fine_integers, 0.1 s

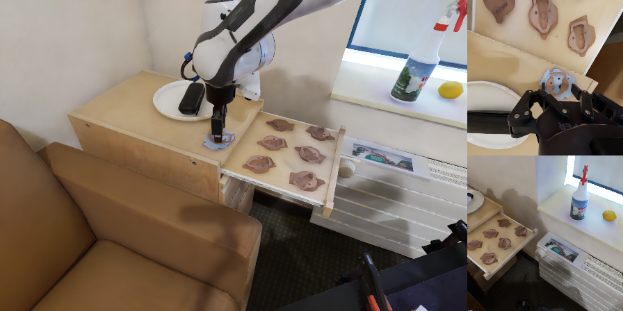R 639 299 19, -3 -1 -100, -94 33 3, 70. Camera 45 432 492, 70 -21 -68, -24 -97 5
63914,29942,1902,17994,-25356,-175,7007

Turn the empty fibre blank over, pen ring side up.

65079,25913,3194,17537,-25668,-272,8596
